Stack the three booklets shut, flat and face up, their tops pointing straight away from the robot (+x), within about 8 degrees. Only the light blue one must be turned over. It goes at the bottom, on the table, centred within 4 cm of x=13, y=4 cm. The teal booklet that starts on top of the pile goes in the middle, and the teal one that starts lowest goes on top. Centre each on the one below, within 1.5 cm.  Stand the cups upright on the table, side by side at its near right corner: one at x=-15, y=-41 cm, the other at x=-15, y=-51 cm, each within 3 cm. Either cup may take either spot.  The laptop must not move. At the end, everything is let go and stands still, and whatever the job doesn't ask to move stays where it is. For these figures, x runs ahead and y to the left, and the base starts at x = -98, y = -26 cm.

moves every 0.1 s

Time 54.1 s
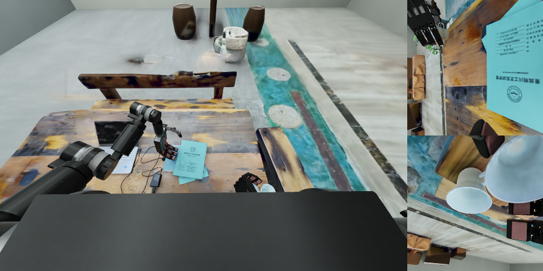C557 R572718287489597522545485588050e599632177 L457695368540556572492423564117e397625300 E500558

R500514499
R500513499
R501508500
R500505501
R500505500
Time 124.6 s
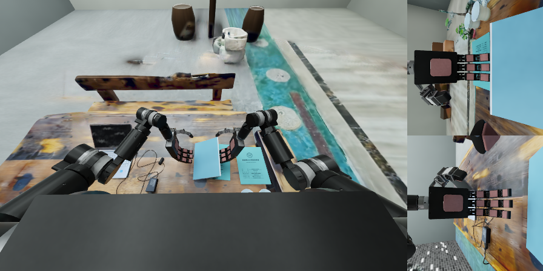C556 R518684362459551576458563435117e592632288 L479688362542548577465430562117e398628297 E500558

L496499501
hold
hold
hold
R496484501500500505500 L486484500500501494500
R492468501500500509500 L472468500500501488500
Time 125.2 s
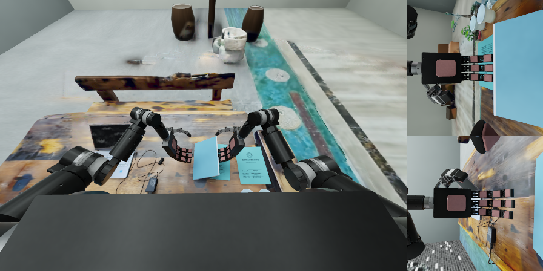C557 R518681362457549576456561435117e592632288 L476684362544546577462432563117e394629296 E500558

R489468501500500510500 L468466502500500487500
R485470501500500511500 L469466501500500487500
R480474500500500509500 L476470501500499489500
R476477500500500507500 L485472501500499490500
R480485500500500504500 L493485501500500495500
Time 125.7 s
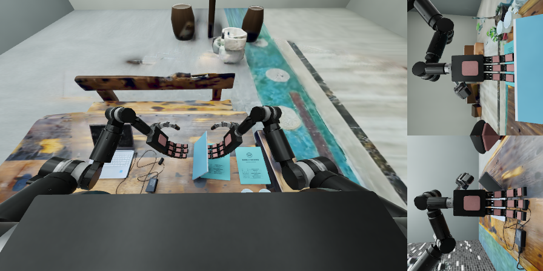C557 R507665362449541576445552435117e590631288 L463665363554535577447443563117e378633292 E500558

R485493500 L497498500
R487495500
R487495500
R487494500
R489495500
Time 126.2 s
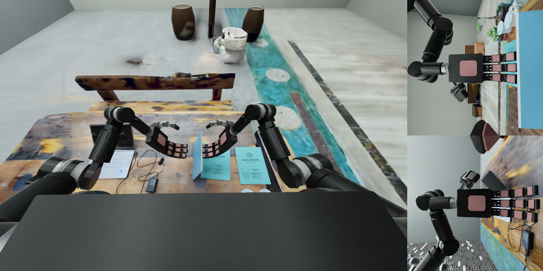C557 R500662362449541576445552435117e585629290 L462665363554535577447443563117e378633292 E500558

R489497500
R487498500
R486497500
R486497500
R486497500
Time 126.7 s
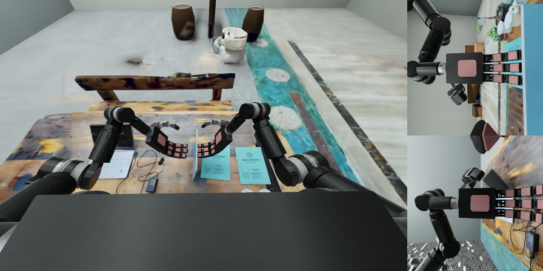C557 R493660362449541576445552435117e581626291 L462665363554535577447443563117e378633292 E500558

R489498500
R489499500
R487500500
R486499500e496494505
R486499500e496494506
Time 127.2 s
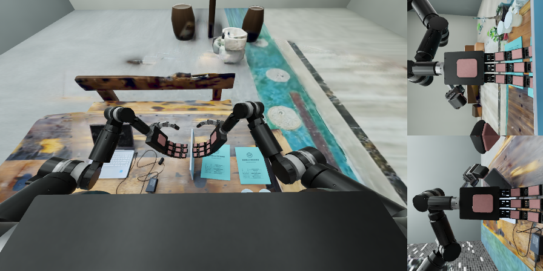C557 R487660362449541576445552435117e577623292 L462665363554535577447443563117e378633292 E500558

R487500500
R486501500
R486502500
R486502500
R487502500
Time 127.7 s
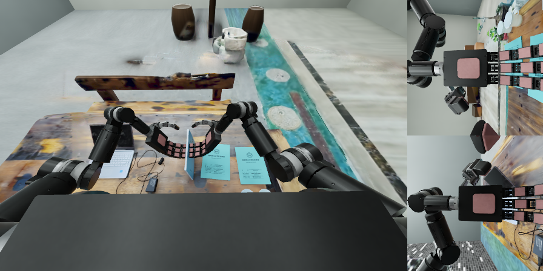C556 R479661363449541576445552435117e573620294 L462665363554535577447443563117e378632292 E500558

R492501499
R498500499
R501503500500500499500 L495502500500500501500
R502506500500500497500 L489503501500500503500
R503508500500500497500 L487504501500500505500
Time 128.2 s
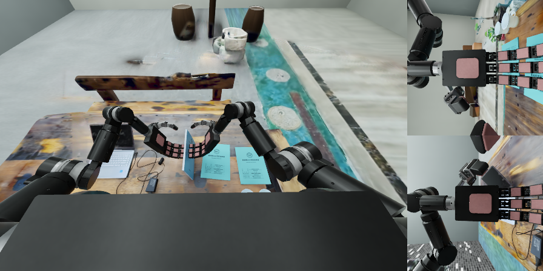C556 R479662363450542576446553435117e572619294 L459666363553537576449441563117e376632292 E500558

R502505500 L492502500500500503500
R503507500500500497500 L492503500500500502500
R504511500500500496500 L489506501500500504500
R504511500500500496500 L488507501500499505500
R504509500500500496500 L490506500501500503500
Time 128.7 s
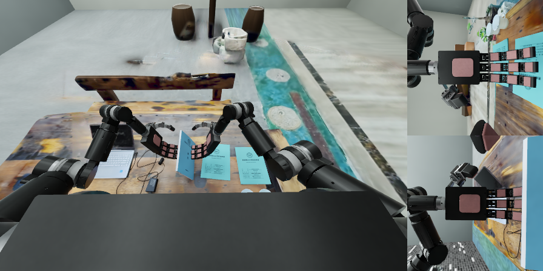C556 R481667363453545576450557435117e572618294 L454669363550540577453438563117e374631293 E500558

R504510500500499496500 L492508500501500504500
R505512500500499496500 L491511500500500507500
R505512500500500496500 L492510500500500507500
R505512500500500496500 L493509501500500506500
R504511500500500496500 L495510500500500507500
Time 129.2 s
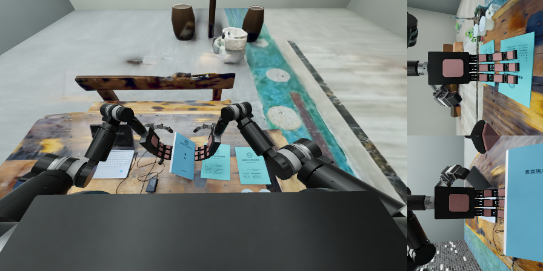C556 R484673362456549575454560434117e571617295 L450674363545545577461433563117e374631294 E500558

R504511500500500496500 L497512500500500508500
R503507500 L499508500500501504500
R503506500500500497500 L498508501500500504500
R504510500500500496500 L497512501500500507500
R502507500 L499508500501500505500
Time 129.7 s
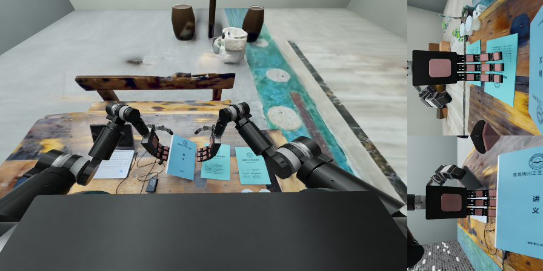C556 R485678362459551575458562434117e570616296 L448680363540550577468429562117e376630296 E500558

R502507500500500498500 L500508500501500505500
R503509500500500497500 L500512500500500506500
R503507500500500497500 L500510500500500505500
R503507500501500497500 L500511500500500505500
R503509500501500497500 L500513500500500506500
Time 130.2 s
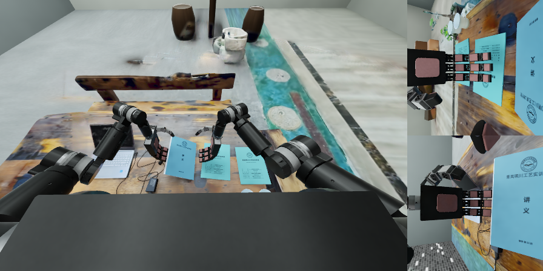C556 R487682362461553576461565435117e569615296 L448686363534553577476425562117e380629297 E500558

R503509499500500497500 L500511500500500505500
R502504500 L501511500500500505500
R500501500 L502513500500500506500
R500501500 L503513500500501505500
L502507500
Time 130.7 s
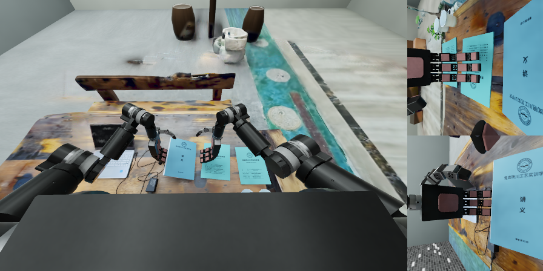C556 R488684362463554575463566435117e568615296 L449692363530556577483424562117e385628298 E500558

L501508500500500503500
R501501500 L501512500500500505500
L502513500500500506500
L502508500500500504500
L503508500500500503500
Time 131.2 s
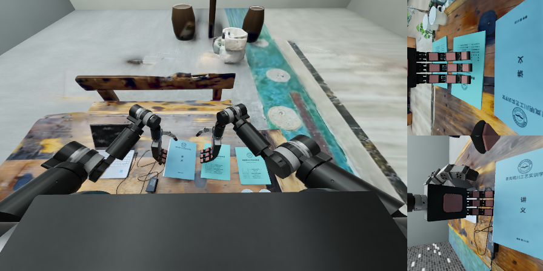C556 R488684362463554576463566435117e569615296 L449697363525558577489423562117e389628299 E500558

L503512501500500504500
L504513500500500504500
L504513500501500505500
L504513500500500505500
L504513500500500504500
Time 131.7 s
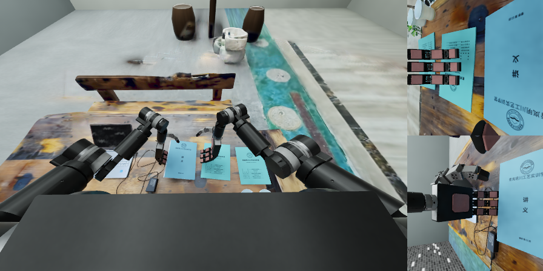C556 R488684362463554576463566435117e569615296 L451705363519560578496422562117e397626300 E500558

L503509500500500504500
L496506500500501505500
L490505500500501507500
L488505500500500508500
L489504501501500507500
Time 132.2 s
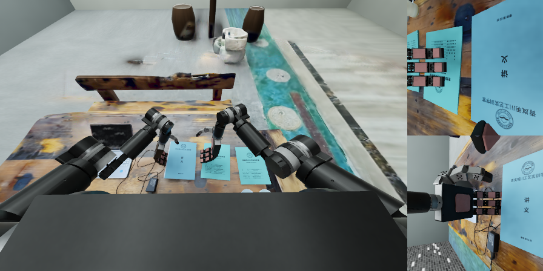C556 R488684362463554576463566435117e569615296 L447708363512562578506421562117e401625301 E500558

L489499501500500504500
L490496500
L492496501
L494495500
L495493500
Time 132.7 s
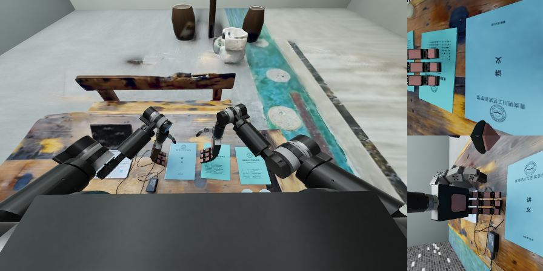C556 R488684362463554576463566435117e569615296 L443706363511562577508422562117e398625301 E500558

L495494501
L495494501
L496494500
L497495500
L499496500
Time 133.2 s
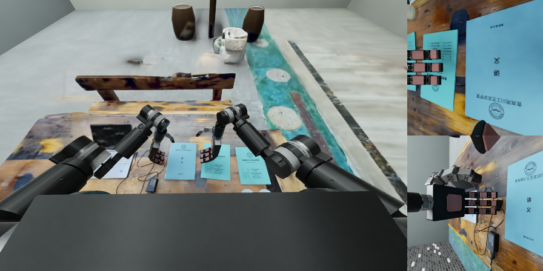C556 R488684362463554576463566435117e569615296 L441703363511562577508422562117e396625301 E500558

L500496500
L500495501
L499496501
L499496500e500503497
L500497500
